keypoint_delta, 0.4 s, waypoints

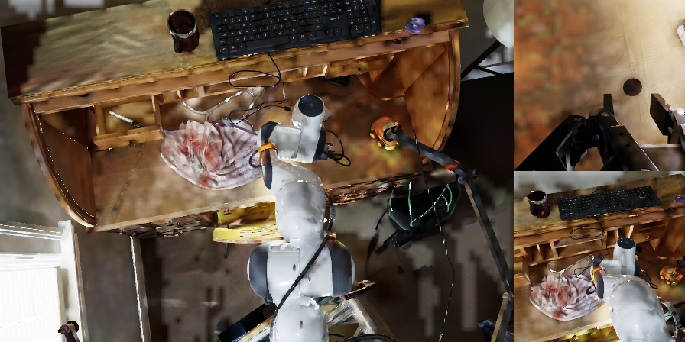R 145 1316 400, 1 100 1, -100 1 6, 41. Camera 1385, 0 98 22, 100 0 0

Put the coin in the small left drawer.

R495509507493500501501499496
